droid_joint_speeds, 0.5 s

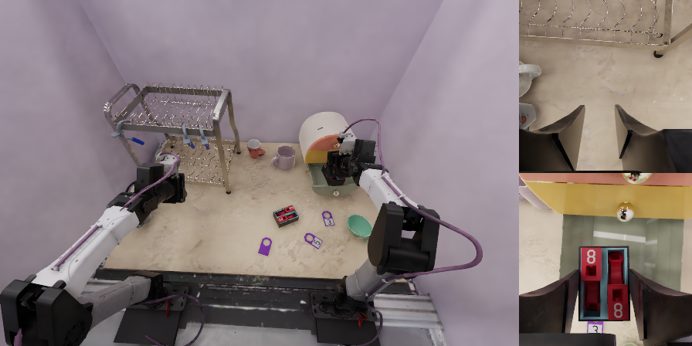R joints -8 96 72 -15 -15 -8, 461 -323 156, 76 17 -63, 17 -98 -5, 62. L joints -7 64 48 -25 -5 -4, 318 277 167, 75 -1 -66, -1 -100 0, 38. Camera -91 -47 801, 63 4 -78, 4 -100 -1

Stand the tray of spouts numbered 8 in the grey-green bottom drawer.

[0.01, 0.08, 0.04, 0.04, 0.00, 0.01, 0.43, 0.00, 0.00, 0.00, 0.00, 0.00, 0.00, 0.58]
